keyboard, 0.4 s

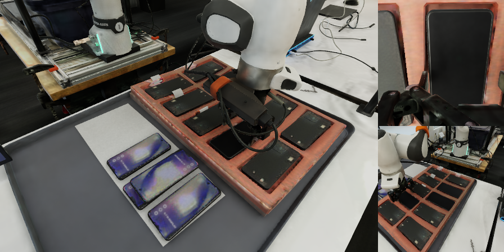R 139 418 406, -6 100 -1, -63 -3 77, 88. Camera 466, 1 69 72, 100 -2 0

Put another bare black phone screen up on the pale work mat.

> f3
